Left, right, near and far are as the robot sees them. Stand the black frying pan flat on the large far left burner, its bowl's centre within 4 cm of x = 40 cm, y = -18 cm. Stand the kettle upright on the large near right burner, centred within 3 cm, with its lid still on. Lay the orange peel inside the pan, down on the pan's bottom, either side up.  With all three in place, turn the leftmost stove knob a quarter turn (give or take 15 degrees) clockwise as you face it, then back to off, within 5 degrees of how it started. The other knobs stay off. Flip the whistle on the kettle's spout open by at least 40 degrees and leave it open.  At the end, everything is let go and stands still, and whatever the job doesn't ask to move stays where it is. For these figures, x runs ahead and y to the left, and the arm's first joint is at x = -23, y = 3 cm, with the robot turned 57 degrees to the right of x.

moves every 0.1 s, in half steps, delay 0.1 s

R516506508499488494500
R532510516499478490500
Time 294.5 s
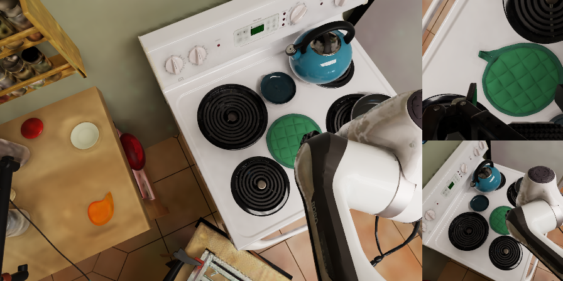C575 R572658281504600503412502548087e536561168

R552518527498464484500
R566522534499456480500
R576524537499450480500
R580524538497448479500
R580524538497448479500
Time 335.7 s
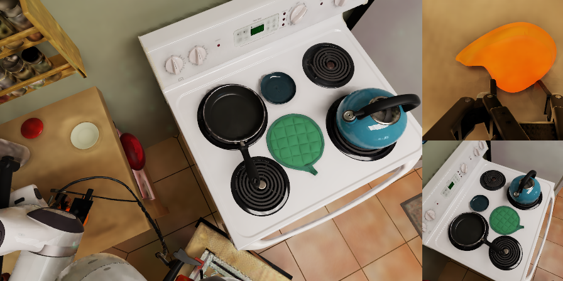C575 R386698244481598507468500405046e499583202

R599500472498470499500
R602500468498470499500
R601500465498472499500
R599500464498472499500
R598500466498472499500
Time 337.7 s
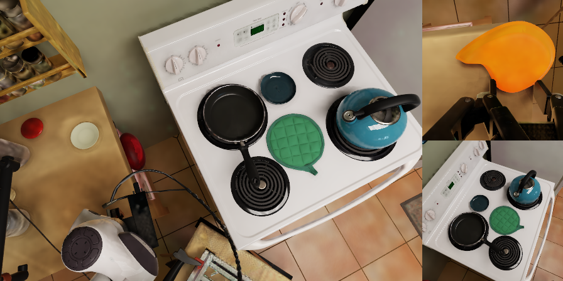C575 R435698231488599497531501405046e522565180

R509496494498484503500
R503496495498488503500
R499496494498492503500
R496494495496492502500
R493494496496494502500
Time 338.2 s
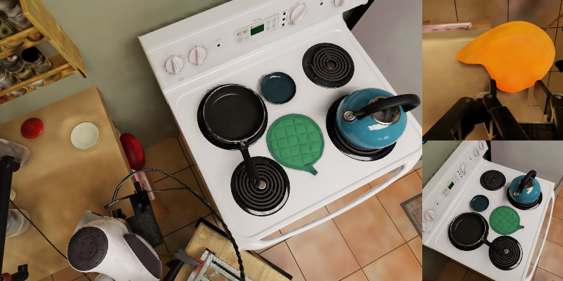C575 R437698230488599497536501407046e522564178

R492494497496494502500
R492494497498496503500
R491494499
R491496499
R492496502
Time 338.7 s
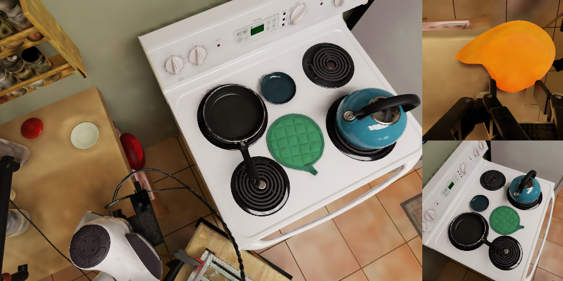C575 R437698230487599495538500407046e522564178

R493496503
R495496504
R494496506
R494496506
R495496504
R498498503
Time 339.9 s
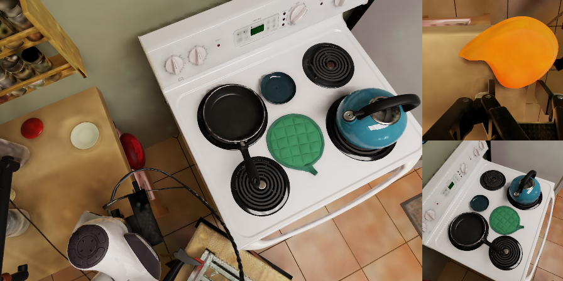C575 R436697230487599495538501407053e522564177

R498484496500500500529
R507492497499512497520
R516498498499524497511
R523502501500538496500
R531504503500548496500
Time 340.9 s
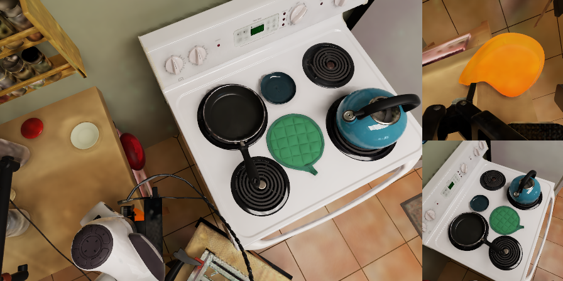C575 R441696231488599497502497400087e524563174

R540508509506556494500
R535512508509550494500
R531516508508542495500
R523522505509528497500
R517524504508518498500
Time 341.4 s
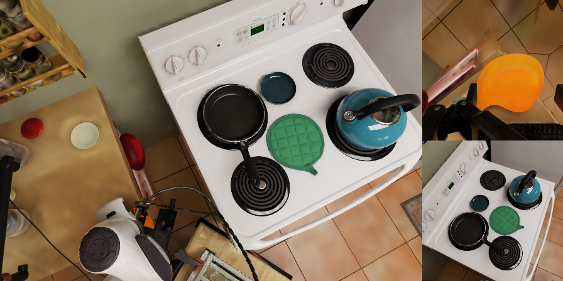C575 R446697232491600499472497404087e524563172

R511524502508510498500
R506526502506506499500
R502528501504504500500
R499532502
R497528501
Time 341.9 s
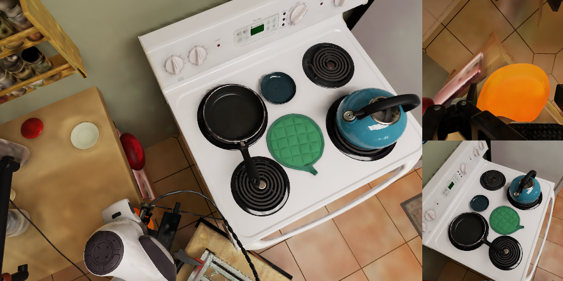C575 R448699233492600501468499405087e524563172

R497524501
R496518500
R496514500
R497512501
R497510501
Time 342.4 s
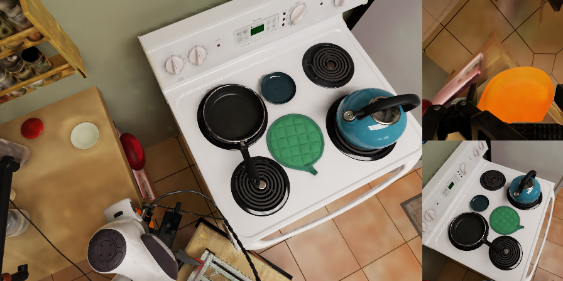C575 R448701233492600501467499405087e524563175

R498510499
R499508497
R500504500
hold
hold
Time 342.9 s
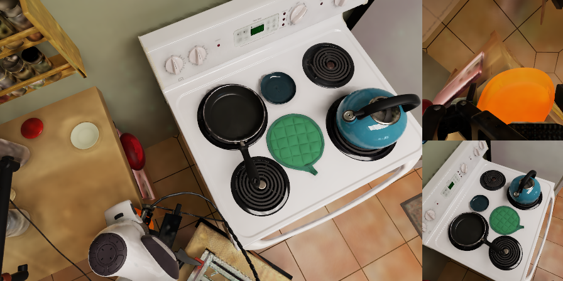C575 R447703233492600503466500406087e523563176

hold
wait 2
R500498500500500500477
R500498500500500500477
R500498500500500500479
R500498500500500500483
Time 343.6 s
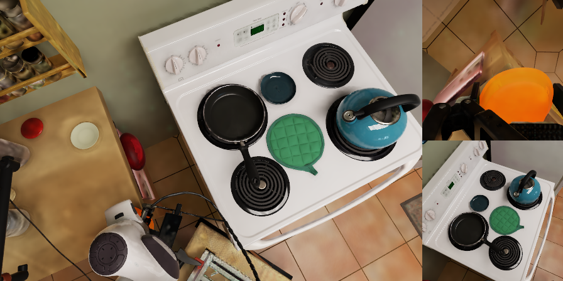C575 R447703233492600503466500406081e523563175

R500498500500500500483
R500498500500500500483
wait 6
R500476500
R500452500
R506426506
R512408508
R527414525499502497490
R543428540499506497490
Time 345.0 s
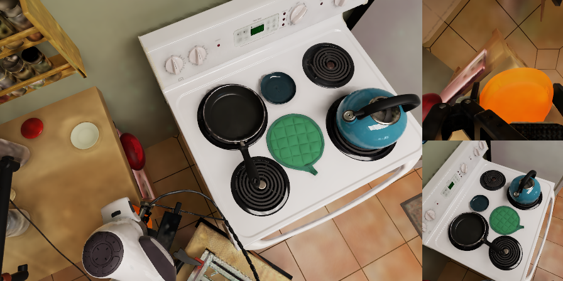C575 R448694235491600504464501407081e525562169

R556452553498510499490
R563472560496512500490
R565486566494514501490
R564490567493514500490
R561490568493512500490
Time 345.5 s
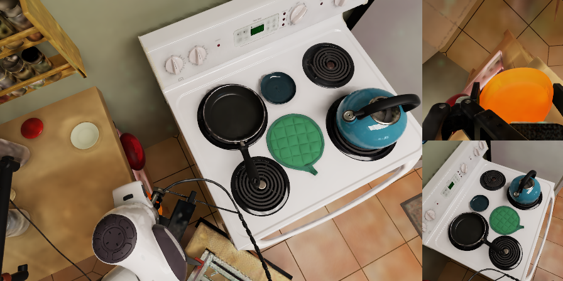C575 R458686246493599507456503410081e527562163

R558490569493512500490
R558490569493510500490
R559494571493510500490
R560496572494510498490
R561498575494510498490
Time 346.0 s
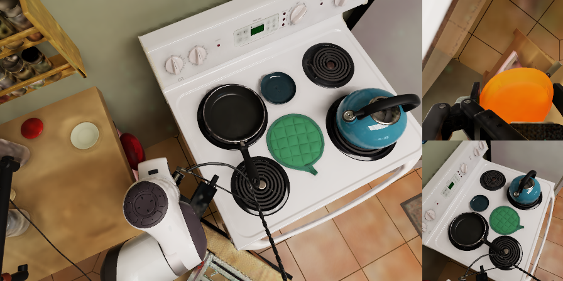C575 R469683259492599508446502416081e528562165

R561498575494510498490
R558498576493512500490
R560498577493512500490
R560500577491512499490
R560500577492512497490
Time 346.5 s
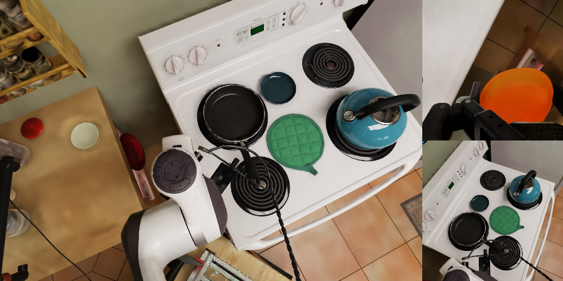C575 R480681273493599509437502422081e529562171

R560502577492512497490
R560502577494512498490
R560502577493514500490
R560502577493516500490
R561502578493516500490
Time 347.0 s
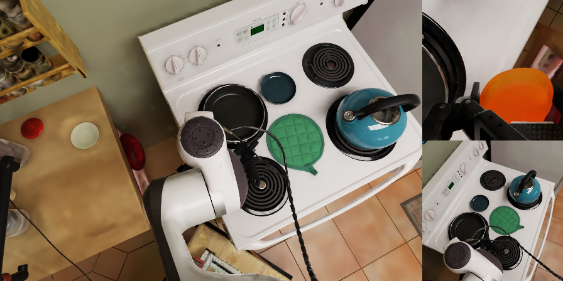C575 R492679286493599509431502428081e531563178

R561504578492516497490
R561504578492518497490
R560506580491518499490
R562506581493518500490
R564508582493518500490
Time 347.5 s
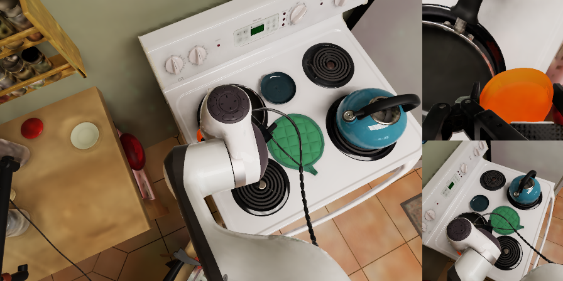C575 R503676300494599510424502435081e534565187

R565508580494518498490
R565512580492518497490
R563518579491520499490
R560534577491518499490
R559550574491516499490
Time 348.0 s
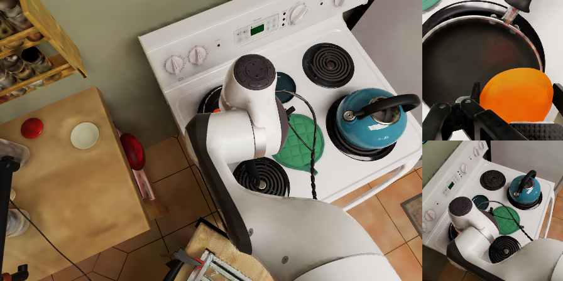C575 R514674313495599511417502444081e537568196

R545576555492512497490
R530588538492508497490
R515584524494504498490
R508576517
R507564514
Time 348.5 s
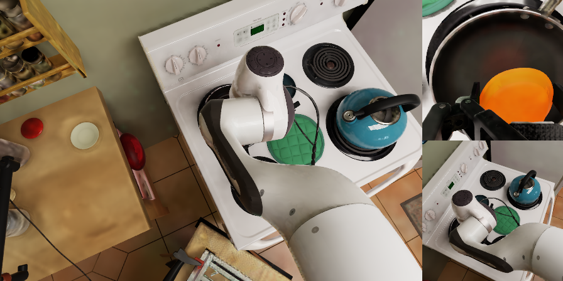C575 R520684320495600508414500449081e540573206

R510556511
R509550508
R509548508
R510540507
R509538504
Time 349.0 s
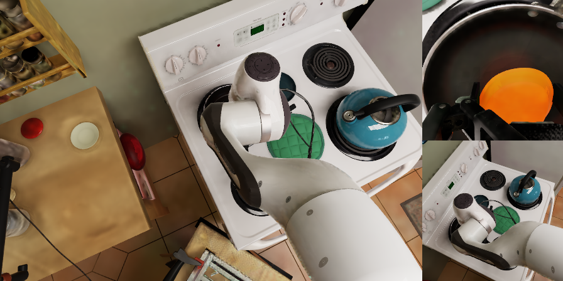C575 R519690321495600508414499449081e541575209

R509538504
R509542504
R509544504
R509540501
R509534501
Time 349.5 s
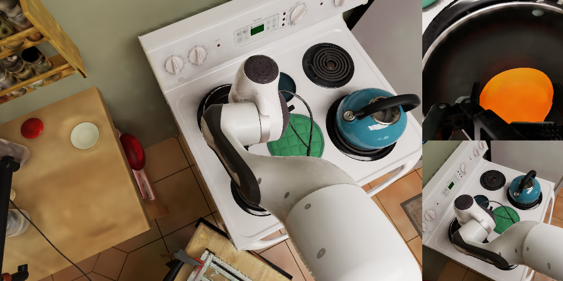C575 R520693322494600508414499449081e541576211

R509528501
R509524501
R509524501
R510524499
R507522500
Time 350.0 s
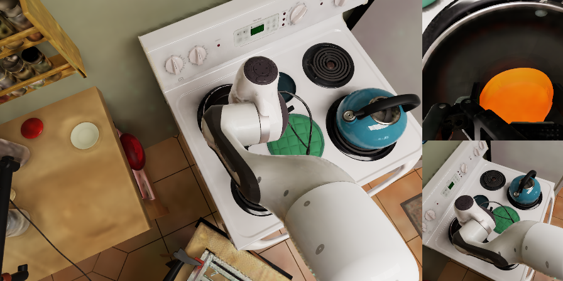C575 R520694322495600508414500449081e541577211

R503516499
R500508500
hold
hold
R500496500
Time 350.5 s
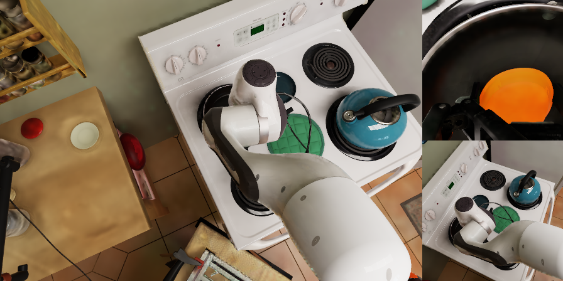C575 R521697322496600507414500449081e541578213

R503496499
R503496499
R503496499
R500496500
R500496500
R500496500
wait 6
R499500497500500500514
R499500497500500500507
R499500497500500500507
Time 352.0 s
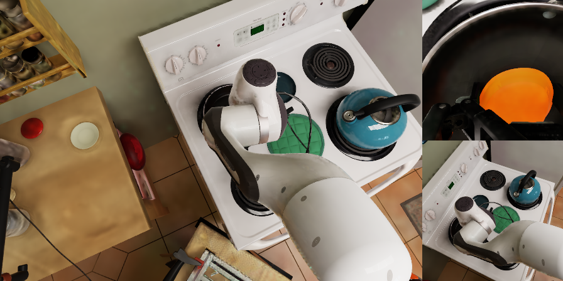C575 R521697322496600508414500449084e541578212

hold
hold
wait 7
R496478500
R492454502
R485430505
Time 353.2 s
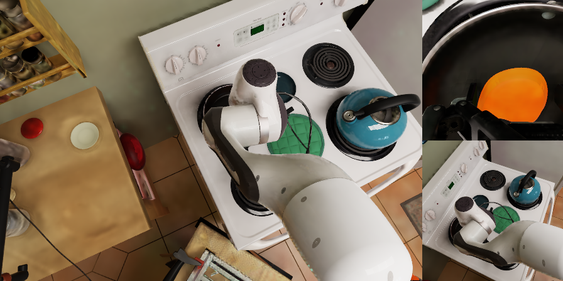C575 R521696322496600508414501449087e541577212

R478414505
R467408510501502503500
R457408515503502507500
R448416518510504511500
R439424520516504515500
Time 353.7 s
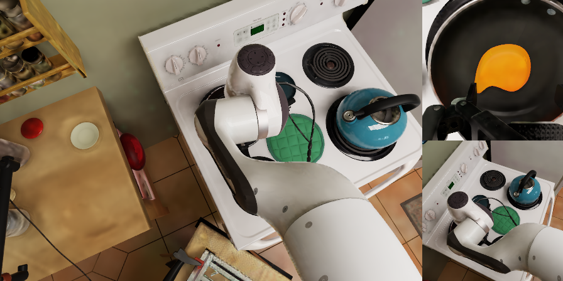C575 R517681324497599512414503449087e539573206

R434430524521506519500
R429436528526506519500
R428442527526506519500
R425446523526506519500
R425446523526506519500
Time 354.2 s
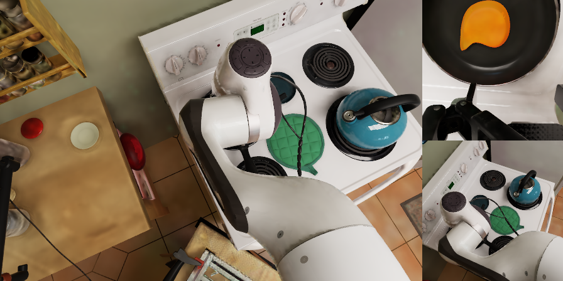C575 R505668328489596526413503451087e537570201

R427444524527506520500
R429444525527506520500
R429444525527506520500
R429444525526506519500
R429444525527506517500
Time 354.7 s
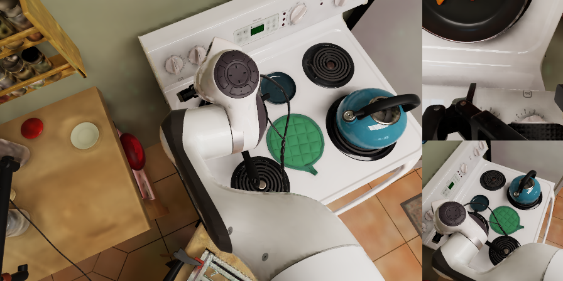C575 R491657333480588543411502454087e535569197

R434454529524506518500
R443466530522506517500
R454478530519506515500
R468488527514504511500
R478500531507502507500
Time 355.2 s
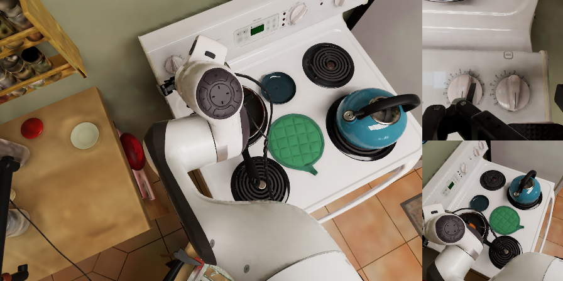C575 R480648337474579556410501456087e533568196

R484510532
R486514536
R484514540
R484512542
R485510545
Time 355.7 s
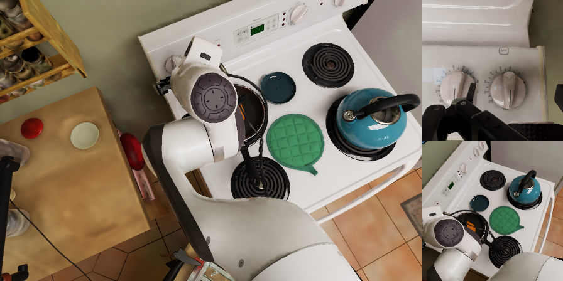C575 R477649338473578557410501457087e533569198

R485510545
R490508541
R492506535
R497504531
R496504528
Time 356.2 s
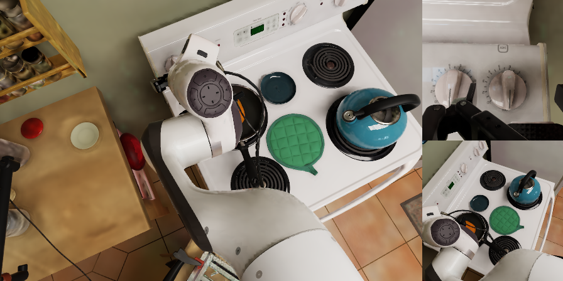C575 R475650340473578557410500456087e533570201

R497502527
R497504527
R498504525
R497504519
R498502511
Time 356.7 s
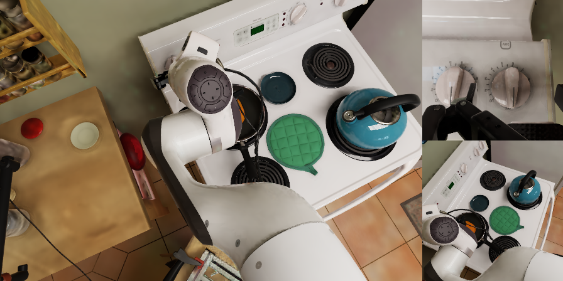C575 R475651343473577557410500457087e533571202

R498500503
hold
R500496496
R503498495
R503498495
R503498495
R503498495
R503498495
R503498495
R503498495
R503500495
R503500495
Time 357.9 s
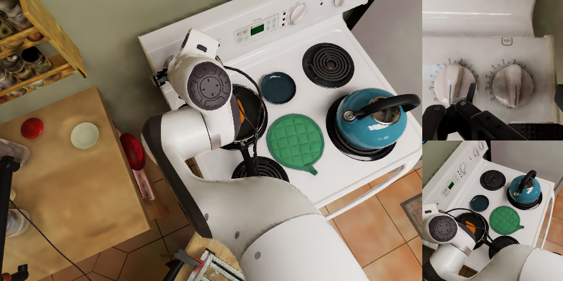C575 R475651345472577558410500457087e533572204

R503502495
R503504495
R503504495
R503504495
R502502497
hold
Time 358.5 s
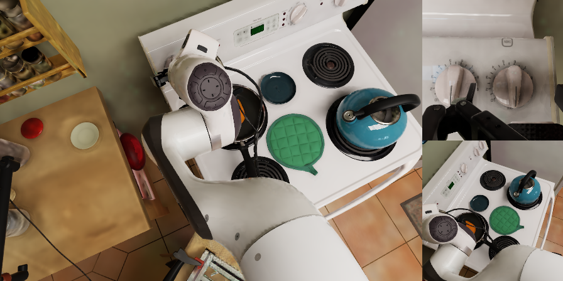C575 R475651344472577558410500457087e533572204

hold
hold
hold
R500500500500500500460
R502500501500500500460
R500500500500500500460
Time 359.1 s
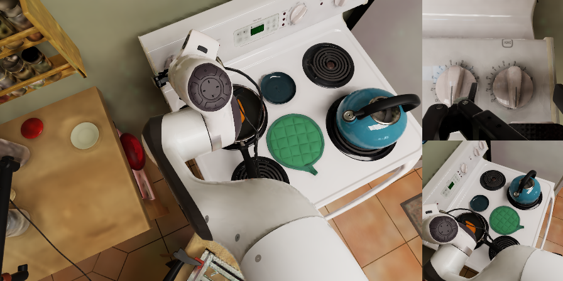C575 R475651344472577558410500457079e533572203

R500500500500500500460
R500500500500500500460
R500500500500500500460
R500500500500500500460
R500500500500500500463
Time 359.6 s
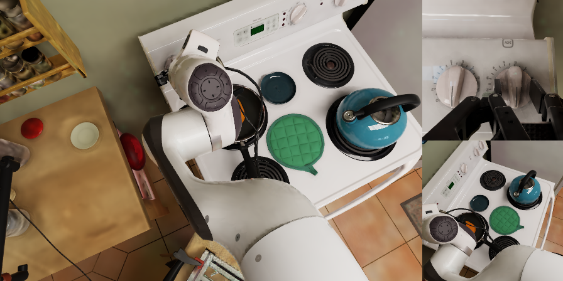C575 R475651344472577558410500457032e533572203

R500500500500500500473
R500500500500500500483
R502500501495506511487
R502500501490510522487
R502500501484514535487
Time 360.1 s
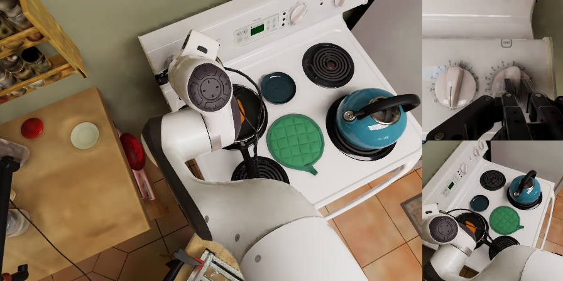C575 R475651344472577557409498458013e533572204

R502500501481514540490
R502500501479514544490
R502500501478514545490
R502500501478512545490
R502500501478512545490
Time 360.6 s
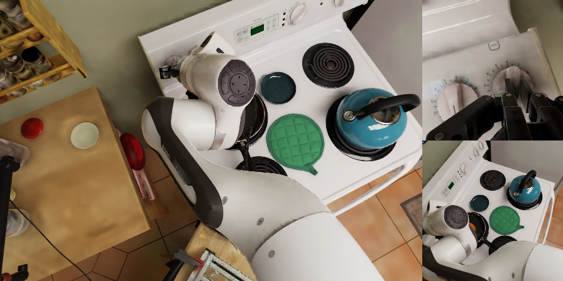C575 R475651344459574554409470471013e536572205

R502500501477510547490
R502500501477510547490
R502500501477510547490
R503500502477510547490
R503500502478512548490
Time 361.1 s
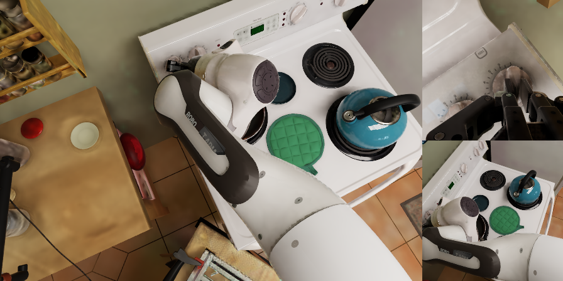C575 R475651344444567549419442487013e540574206

R503498502478512548490
R503498502477512550490
R503498502479512551490
R503498502479512551490
R503498502482512550490
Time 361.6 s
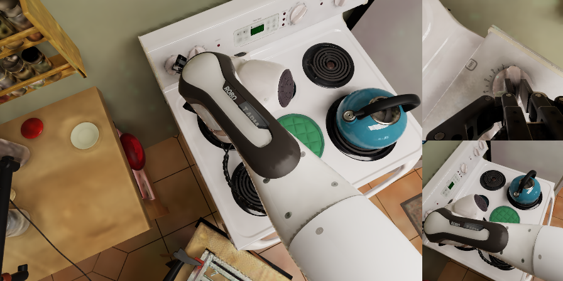C575 R475651344432556548439421505013e545575209

R503498502482512550490
R503498502482514550490
R503498502482514550490
R503498502482514550490
R503498502484514547490
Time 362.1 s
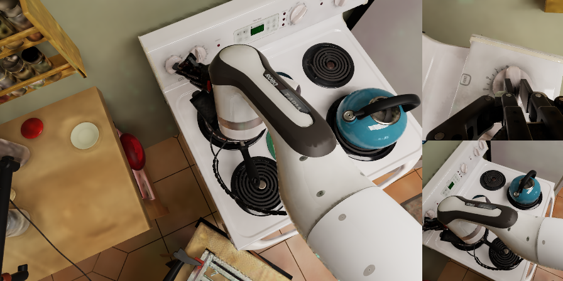C575 R475650344423541549466409522013e551577211

R503498502485514545490
R503498502491508532490
R503498502496504521490
R503498502500502512490
R503498502502502508490
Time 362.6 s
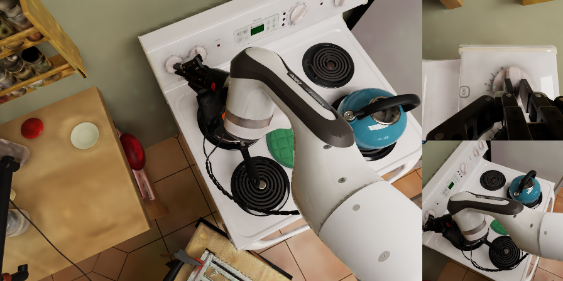C575 R475650344419530551486407532013e555579212

R503498502503500507490
R503498502503500507490
R503498502504500505490
R503498502
R503498502
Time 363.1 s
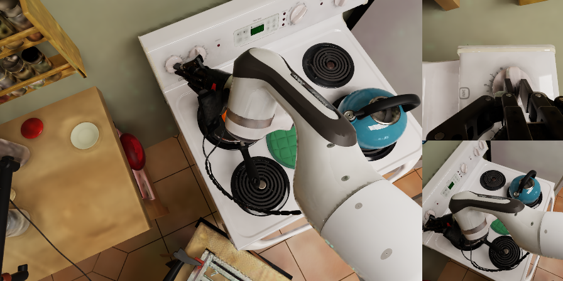C575 R475650344419528551488406532013e555580212

R503498502
R503498502
R503498502506496487490
R503500502511492476490
R503500502517488463490
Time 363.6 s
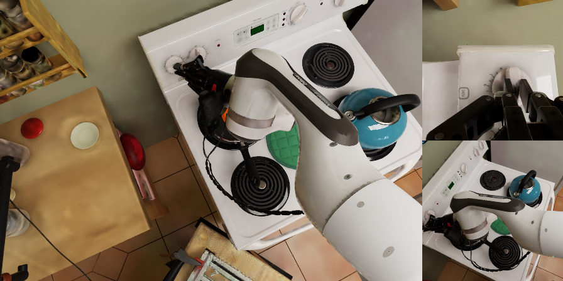C575 R475650344418527551488405530013e556580213

R503500502519484455490
R503500502521484449490
R503500502521486445490
R503500502521486445490
R503500502520488444490
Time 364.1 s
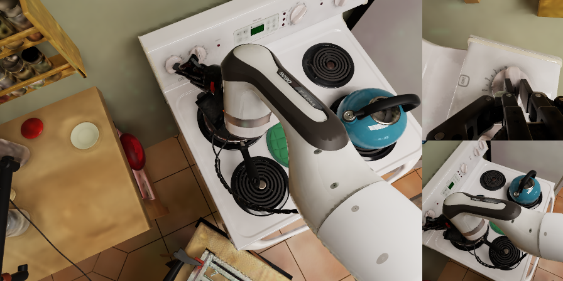C575 R475650344420539547464408515013e553579212

R503500502520488444490
R503500502520488444490
R503500502520488446490
R503500502520490446490
R503500502521490449490
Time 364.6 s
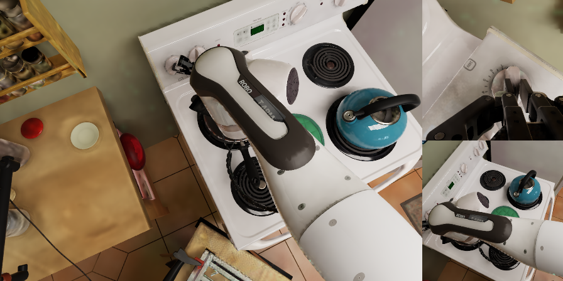C575 R475650344429555545437423496013e547576209

R503500502522490448490
R503500502522490448490
R503500502522490448490
R503500502524490449490
R503500502525490450490
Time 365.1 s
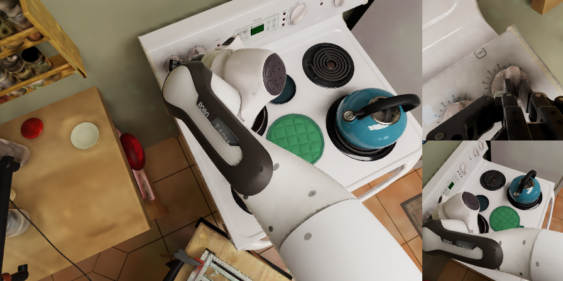C575 R475651344443568546419446478013e541574207

R503500502525490450490
R503500502525490450490
R502500501526490453490
R502500501526490453490
R502500501526492457490
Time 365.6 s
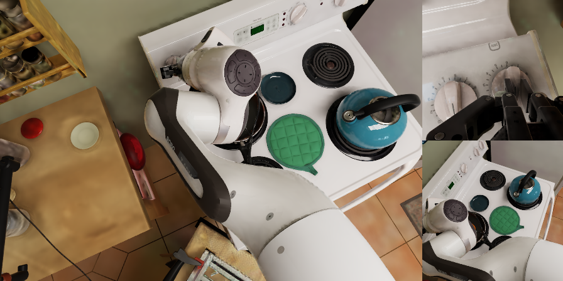C575 R475651344459576550410477463013e536573205

R502500501524492459490
R502500501518496471490
R502500501513500484490
R502500501509502494490
R502500501506504499490
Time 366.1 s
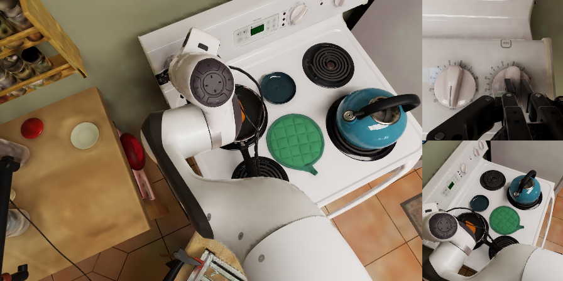C575 R475651344471578556411499455013e533572204

R502500501506504499490
R502500501506504499490
R502500501506504499540
R502500501506504499540
R502500501506504499540
